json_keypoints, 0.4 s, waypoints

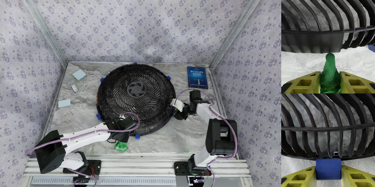R 321 -237 38, 21 44 -87, 90 -45 -1, 27. L 157 92 60, 16 -9 -98, -26 -96 5, 20. Camera -92 4 968, 51 -1 -86, 2 -100 2
{"right": {"points": [295.2, -290.2, 142.5, 299.7, -226.7, 38.1, 341.8, -247.7, 37.7]}, "left": {"points": [138.5, 102.5, 178.5, 152.0, 72.4, 61.4, 162.7, 111.2, 59.6]}}

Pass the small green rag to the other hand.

{"right": {"points": [295.5, -291.0, 147.2, 311.7, -233.9, 42.4, 329.6, -242.9, 42.3]}, "left": {"points": [119.7, 133.4, 194.7, 138.5, 116.9, 76.9, 144.7, 135.9, 76.9]}}
